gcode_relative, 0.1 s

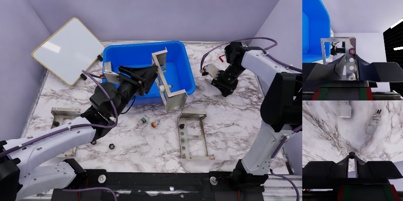R 384 -321 41, 4 6 -100, 89 -45 1, 20. L 320 28 270, 86 -51 6, -3 7 100, 37. Camera -24 32 715, 47 0 -89, 1 -100 1

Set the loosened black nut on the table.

T1 G91 G1 X-0.7 Y-0.2 Z-0.4 A0.0 B0.0 C0.0 S0.0
T2 G91 G1 X0.0 Y0.0 Z0.0 A0.0 B0.0 C0.0 S0.0
